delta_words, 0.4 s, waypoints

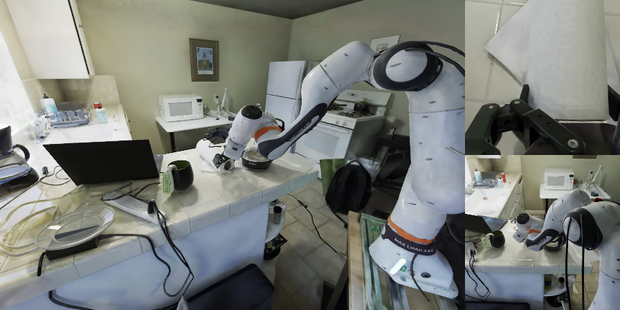R -31 411 788, -28 83 48, 83 -4 56, 81. Camera 771, 1 42 91, 100 -1 0

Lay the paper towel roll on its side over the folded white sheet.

R left 13 up 3 near 1 tipnear 1 tipleft 2 close 40
